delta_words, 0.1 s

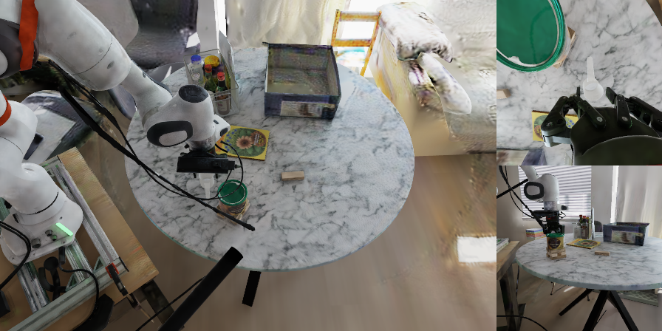R -131 893 630, 0 100 0, -100 0 2, 65. Camera 942, 0 80 60, 100 0 0

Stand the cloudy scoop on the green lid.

R right 0 tipaway 0 close 3
